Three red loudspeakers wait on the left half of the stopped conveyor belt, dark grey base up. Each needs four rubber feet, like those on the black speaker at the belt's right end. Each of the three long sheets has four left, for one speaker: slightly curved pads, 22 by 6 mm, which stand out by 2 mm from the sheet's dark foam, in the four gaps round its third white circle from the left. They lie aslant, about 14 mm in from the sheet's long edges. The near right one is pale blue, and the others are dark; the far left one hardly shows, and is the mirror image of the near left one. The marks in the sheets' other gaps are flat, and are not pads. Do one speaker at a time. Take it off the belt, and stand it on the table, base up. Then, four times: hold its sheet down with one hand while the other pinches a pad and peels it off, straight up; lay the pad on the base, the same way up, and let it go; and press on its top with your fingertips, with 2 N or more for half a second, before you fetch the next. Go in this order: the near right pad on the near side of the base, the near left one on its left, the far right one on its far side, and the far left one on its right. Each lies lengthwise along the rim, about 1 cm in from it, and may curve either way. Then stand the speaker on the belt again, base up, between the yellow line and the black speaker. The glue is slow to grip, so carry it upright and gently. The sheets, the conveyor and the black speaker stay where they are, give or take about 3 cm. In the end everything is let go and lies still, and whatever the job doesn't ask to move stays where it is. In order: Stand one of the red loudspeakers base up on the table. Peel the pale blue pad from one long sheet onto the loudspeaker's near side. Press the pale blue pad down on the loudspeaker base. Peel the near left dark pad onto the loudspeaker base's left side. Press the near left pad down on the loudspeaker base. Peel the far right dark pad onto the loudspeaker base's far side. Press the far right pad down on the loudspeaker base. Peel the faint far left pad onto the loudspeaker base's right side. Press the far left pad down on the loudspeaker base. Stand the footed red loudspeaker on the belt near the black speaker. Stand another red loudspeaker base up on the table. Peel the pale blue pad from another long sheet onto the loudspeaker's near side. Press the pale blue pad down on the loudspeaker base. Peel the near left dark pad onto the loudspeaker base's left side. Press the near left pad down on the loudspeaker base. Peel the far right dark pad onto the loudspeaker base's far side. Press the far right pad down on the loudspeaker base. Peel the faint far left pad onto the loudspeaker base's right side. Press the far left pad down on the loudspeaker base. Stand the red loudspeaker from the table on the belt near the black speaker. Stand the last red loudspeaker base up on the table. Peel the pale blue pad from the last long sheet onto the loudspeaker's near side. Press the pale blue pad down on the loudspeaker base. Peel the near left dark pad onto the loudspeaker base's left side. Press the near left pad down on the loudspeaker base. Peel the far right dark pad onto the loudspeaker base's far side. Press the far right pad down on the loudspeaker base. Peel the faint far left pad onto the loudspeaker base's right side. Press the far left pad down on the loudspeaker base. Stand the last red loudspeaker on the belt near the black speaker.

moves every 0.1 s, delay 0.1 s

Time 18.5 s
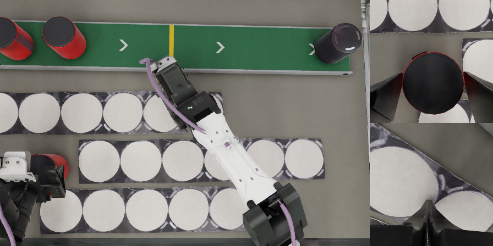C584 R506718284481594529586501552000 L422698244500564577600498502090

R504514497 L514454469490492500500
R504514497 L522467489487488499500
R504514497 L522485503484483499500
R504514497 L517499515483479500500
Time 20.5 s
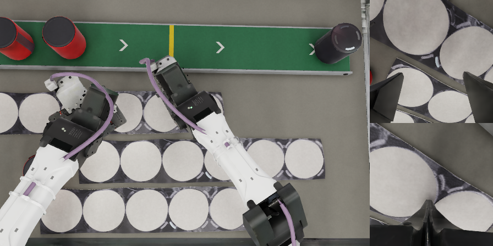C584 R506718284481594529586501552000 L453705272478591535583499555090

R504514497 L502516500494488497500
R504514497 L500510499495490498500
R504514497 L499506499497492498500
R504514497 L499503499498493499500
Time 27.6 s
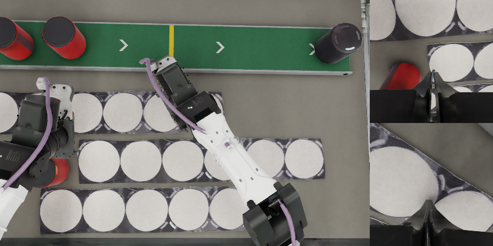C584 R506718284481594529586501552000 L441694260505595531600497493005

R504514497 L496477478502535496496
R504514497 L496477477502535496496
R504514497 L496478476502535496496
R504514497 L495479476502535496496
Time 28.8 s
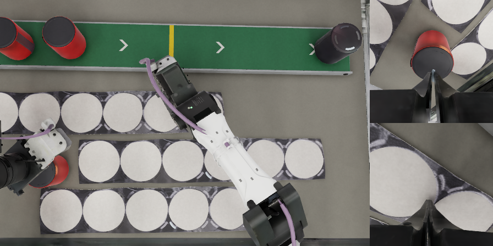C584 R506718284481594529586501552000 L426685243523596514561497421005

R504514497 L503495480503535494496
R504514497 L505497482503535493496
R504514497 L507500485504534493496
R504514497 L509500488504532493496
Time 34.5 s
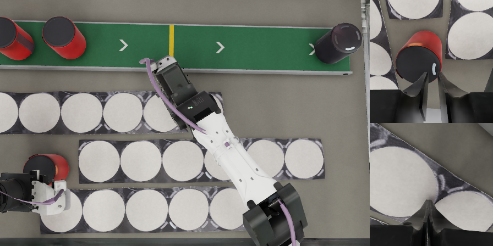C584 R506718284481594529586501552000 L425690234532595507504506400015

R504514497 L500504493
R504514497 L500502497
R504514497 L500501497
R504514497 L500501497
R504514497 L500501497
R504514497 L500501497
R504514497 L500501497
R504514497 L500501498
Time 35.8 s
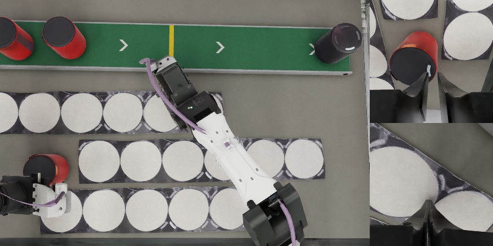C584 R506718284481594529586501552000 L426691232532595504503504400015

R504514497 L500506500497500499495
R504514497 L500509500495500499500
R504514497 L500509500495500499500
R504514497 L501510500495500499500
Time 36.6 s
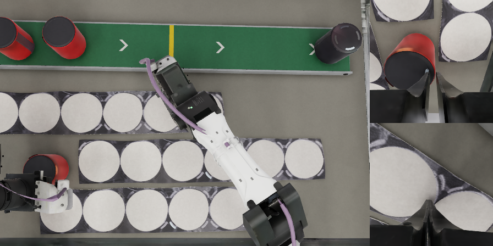C584 R506718284481594529586501552000 L426694231532595499503498400011

R504514497 L501506501497500499500
R504514497 L501506500497500499500
R504514497 L501506501497500499500
R504514497 L501506500497500499500
R504514497 L501506501497500499500
R504514497 L501506501497500499500
R504514497 L501506500497500499500
R504514497 L501506500497500499500
R504514497 L501506501497500499500
R504514497 L501506500497500499500
R504514497 L501506500497500499500
R504514497 L501506501497500499500
R504514497 L501493501504500500500
R504514497 L501480502512500501500
R504514497 L500471501516500501500
R504514497 L500466501519499501500
R504514497 L500468501512497501500
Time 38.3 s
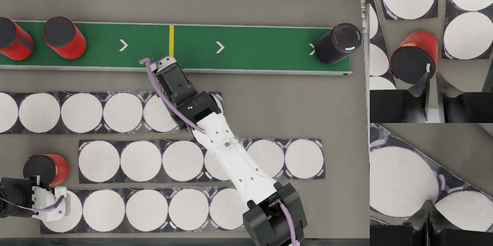C584 R506718284481594529586501552000 L426688231532594509503509400011

R504514497 L500470503505495502500
R504514497 L499460508500490502500
R504514497 L499448513499486503500
R504514497 L499443524498481503500
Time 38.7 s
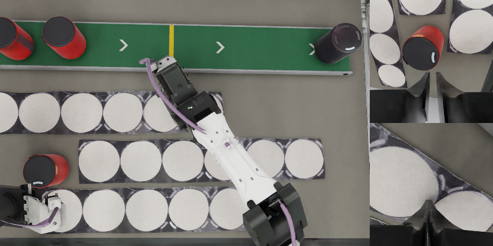C584 R506718284481594529586501552000 L425678232529594518505517402011

R504514497 L498445531497478503500
R504514497 L497469537495478503500
R504514497 L496490540494479503500
R504514497 L496506538493481502500
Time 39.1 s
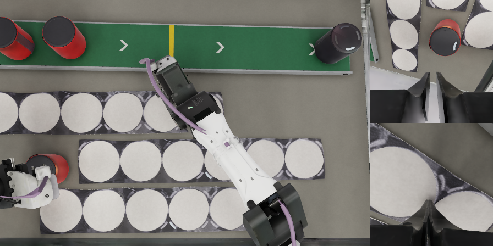C584 R506718284481594529586501552000 L425663243523595521519517403011

R504514497 L496515539494482502500
R504514497 L497520540496482502500
R504514497 L498523540498483503500
R504514497 L499527541500483503500
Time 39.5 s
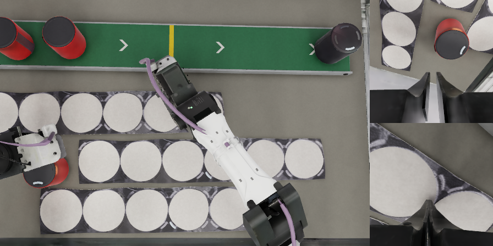C584 R506718284481594529586501552000 L424670251518598511533505406011

R504514497 L500529542502483503500
R504514497 L499531541503483503500
R504514497 L500536537502483502500
R504514497 L500541534502483502500
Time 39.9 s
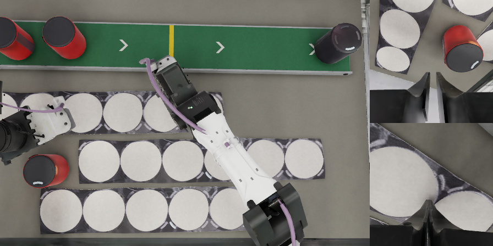C584 R506718284481594529586501552000 L424680259513599509545502411011

R504514497 L500544530501483502500
R504514497 L500545528501483502500
R504514497 L501545527501483502500
R504514497 L501545525502483502500
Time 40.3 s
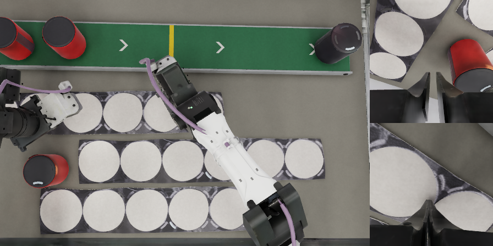C584 R506718284481594529586501552000 L423693264510599505556499417011

R504514497 L501532520503487502500
R504514497 L501528518503487501500
R504514497 L502524517503487501500
R504514497 L502526515502487501500
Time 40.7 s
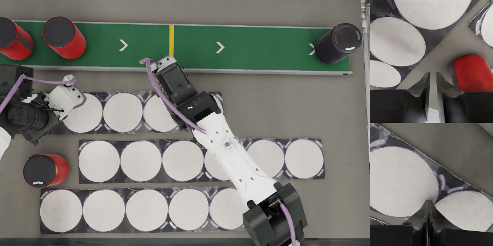C584 R506718284481594529586501552000 L423703267508600504565498424011

R504514497 L501527512500487501500
R504514497 L501520511501490501500
R504514497 L501515511502492501500
R504514497 L501513510503493501500
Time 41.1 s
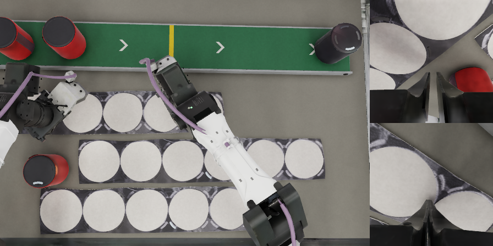C584 R506718284481594529586501552000 L423710268507600502571497430011

R504514497 L501514509502494501500
R504514497 L501516508502494501500
R504514497 L501516508502495501500
R504514497 L501515508502495501500
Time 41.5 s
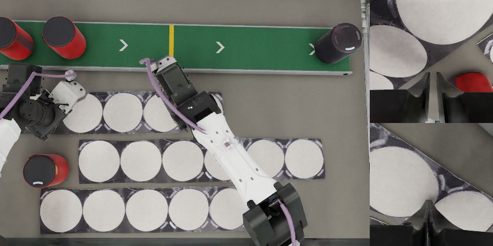C584 R506718284481594529586501552000 L423712268506600502574497432011

R504514497 L501512509502495501500
R504514497 L501510510502496500500
R504514497 L501507509502497500500
R504514497 L501506509503497500500
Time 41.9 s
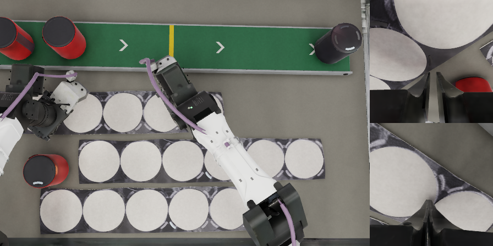C584 R506718284481594529586501552000 L423715268506600501575496434011

R504514497 L501504509503497500500
R504514497 L501504509503497500500
R504514497 L501504507502497500500
R504514497 L501503505
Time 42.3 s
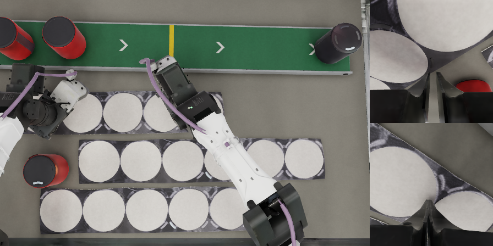C584 R506718284481594529586501552000 L423716269506600503576497435011

R504514497 L501501504
R504514497 L500499503
R504514497 L500498502
R504514497 L500498501
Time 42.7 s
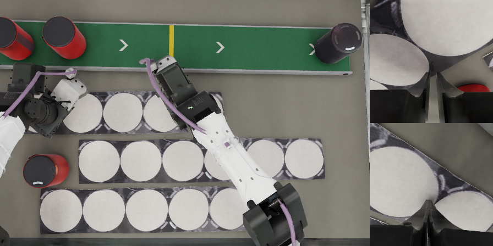C584 R506718284481594529586501552000 L423717270506600503577497436011

R504514497 L500498501
R504514497 L500498501
R504514497 L500498501
R504514497 L500498501
R504514497 L500498501
R504514497 L500498502
R504514497 L500499502
R504514497 L500499501
R504514497
R504514497
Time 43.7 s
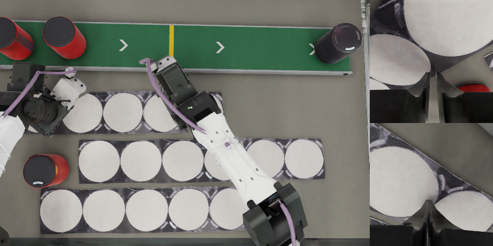C584 R506718284481594529585501552000 L423716271506600504577498436011

R504514497 L502503501501501500507
R504514497 L503505502501501500507
R504514497 L503506502501501500506
R504514497 L502509500
R504514497 L500511498
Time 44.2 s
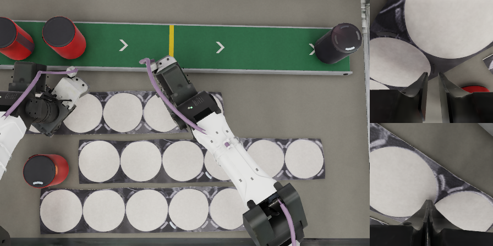C584 R506718284481594529585501552000 L424716272506600506577499436017

R504514497 L500513496
R504514497 L499515493497500501500
R504514497 L499513491496500501500
R504514497 L499511491496500500500
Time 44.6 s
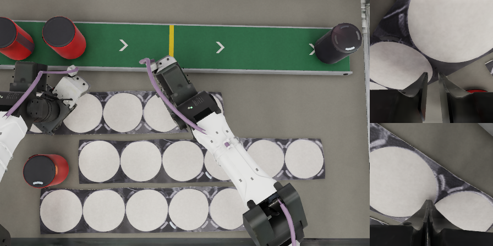C584 R506718284481594529585501552000 L424717273506600507577500436017

R504514497 L500509492497500500500
R504514497 L500508492
R504514497 L500508492
R504514497 L500508492
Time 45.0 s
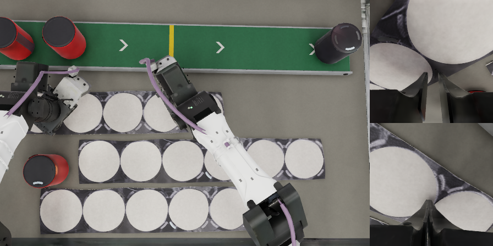C584 R506718284481594529585501552000 L424718272506600506576500436017

R504514497 L500507493
R504514497 L500504496
R504514497 L500502498
R504514497 L500502498
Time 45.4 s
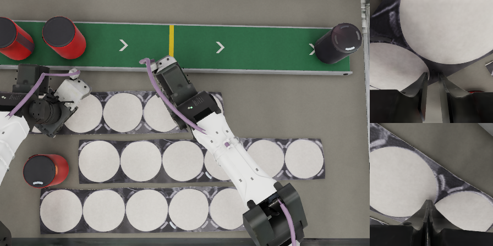C584 R506718284481594529585501552000 L424719271506600505576499436017

R504514497 L500502498
R504514497 L500502498
R504514497 L500502498499500500482
R504514497 L500502498499500500482
R504514497 L499502500500500500489
R504514497 L499502499
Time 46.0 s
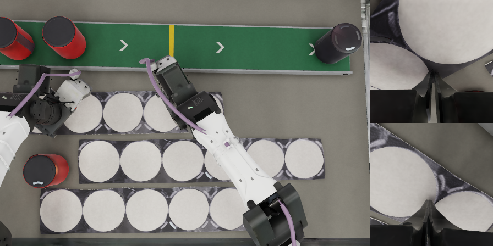C584 R506718284481594529585501552000 L424719271505600505576499436005

R504514497 L500502499
R504514497 L500502499
R504514497 L500502499
R504514497 L500502499
R504514497 L500492502503499499496
R504514497 L500482505506499499496
R504514497 L500473507509500499496
R504514497 L500463510511500499496
R504514497 L499455509510497499496
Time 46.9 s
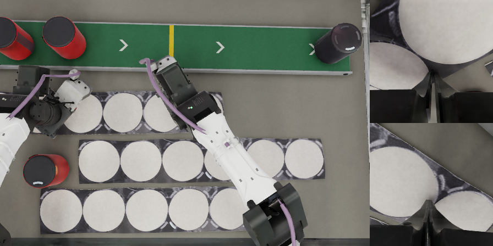C584 R506718284481594529585501552000 L424719271505600506576500436005

R504514497 L499448508509494499496
R504514497 L497441499506488500496
R504514497 L495435490503483500496
R504514497 L491430477502478500496
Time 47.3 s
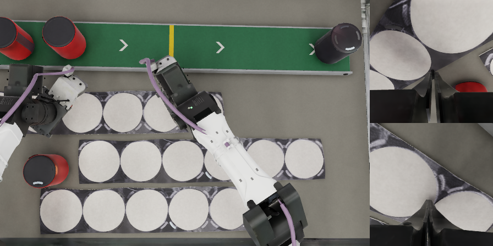C584 R506718284481594529585501552000 L424710271505599511579502439005

R504514497 L488427467501475500496
R504514497 L485431457499473500496
R504514497 L482435452499471500496
R504514497 L481448449498472500496
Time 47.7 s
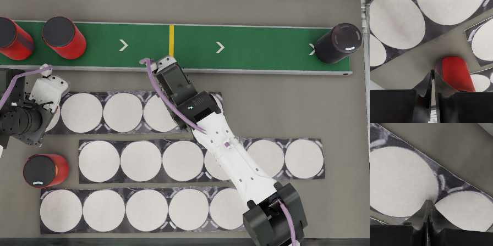C584 R506718284481594529585501552000 L423694263504599511590501456005

R504514497 L482459450498474500496
R504514497 L485471455498478500496
R504514497 L488488462497479500496
R504514497 L491499471497481500496
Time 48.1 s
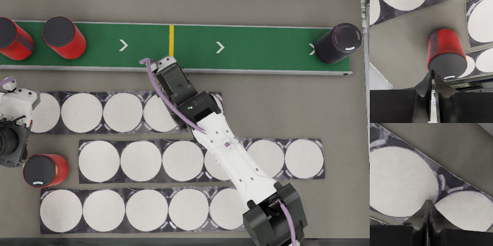C584 R506718284481594529585501552000 L418685251503599510597500476005

R504514497 L493504479498482500496
R504514497 L493502486500484500496
R504514497 L494499494503487501496
R504514497 L494497499505489501496
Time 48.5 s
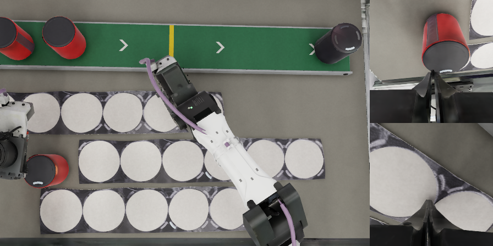C584 R506718284481594529585501552000 L417689243503600503600497490005

R504514497 L495497502505491502496
R504514497 L494497502505492502496
R504514497 L494498503505492502496
R504514497 L494498502505492501496
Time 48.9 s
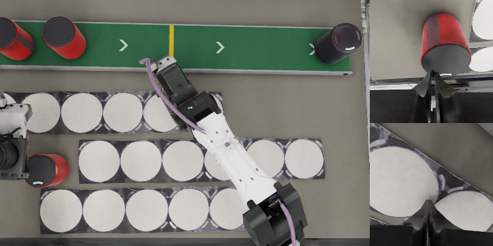C584 R506718284481594529585501552000 L417692243503600502600497496005

R504514497 L494495503505493501496
R504514497 L494491503505495502496
R504514497 L495489504505496502496
R504514497 L495489503505497502496
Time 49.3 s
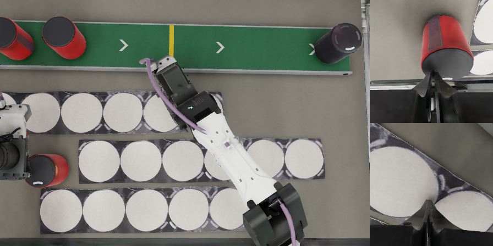C584 R506718284481594529585501552000 L417693243503600503600497500005

R504514497 L495489503505497502496
R504514497 L495489503505497502496
R504514497 L495490502504497501496
R504514497 L496492502503498501496
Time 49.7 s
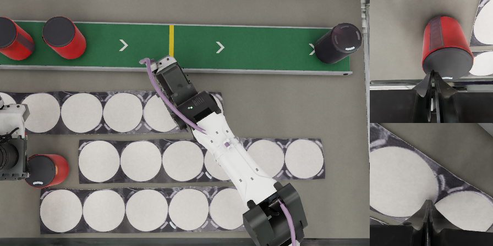C584 R506718284481594529585501552000 L417692243502600505600498501005

R504514497 L497495502
R504514497 L499497502
R504514497 L500497502
R504514497 L500498502
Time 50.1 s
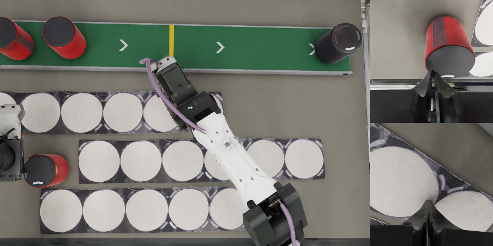C584 R506718284481594529585501552000 L416691243501600506600499503005

R504514497 L500498502
R504514497
R504514497
R504514497
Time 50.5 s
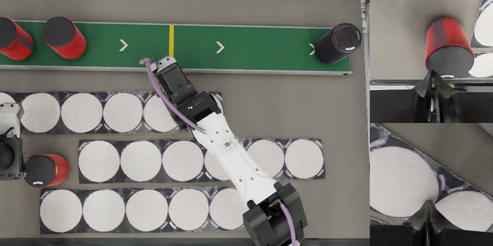C584 R506718284481594529585501552000 L416691244501600508600499503005

R504514497
R504514497
R504514497 L499504501
R504514497 L498506503
R504514497 L498507502501500500496
R504514497 L498509501
R504514497 L499512500
R504514497 L500513498
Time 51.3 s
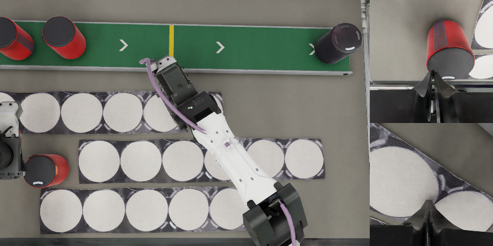C584 R506718284481594529585501552000 L415691245501600509600499503005

R504514497 L500514495497501500496
R504514497 L500512495
R504514497 L500512495497501500496
R504514497 L500511495497501500496
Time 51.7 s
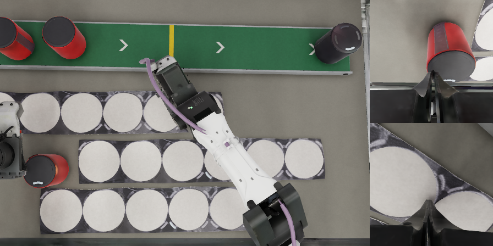C584 R506718284481594529585501552000 L415692245501600509600499503005

R504514497 L500511495497501500496
R504514497 L500510495497501500496
R504514497 L500510495497501500496
R504514497 L500508495
